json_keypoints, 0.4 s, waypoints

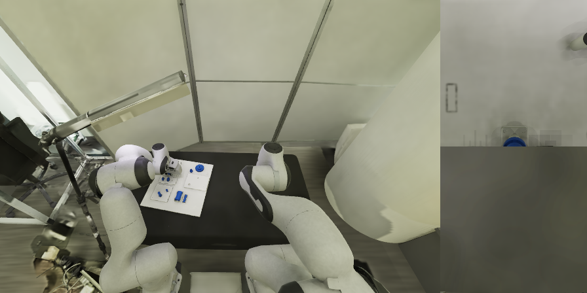R 332 -240 307, 1 0 -100, 2 -100 0, 78. L 588 306 31, 0 0 -100, -21 -98 0, 25. Camera -121 -32 1116, 66 -2 -75, -3 -100 0
{"right": {"points": [330.3, -239.6, 426.6, 330.9, -190.7, 306.6, 332.7, -288.6, 306.6]}, "left": {"points": [588.7, 305.7, 150.9, 583.4, 284.2, 30.9, 592.9, 327.8, 31.0]}}

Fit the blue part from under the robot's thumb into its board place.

{"right": {"points": [330.3, -239.6, 426.6, 330.9, -190.7, 306.6, 332.7, -288.7, 306.6]}, "left": {"points": [593.4, 299.0, 185.4, 588.4, 277.3, 65.4, 598.0, 320.5, 65.3]}}
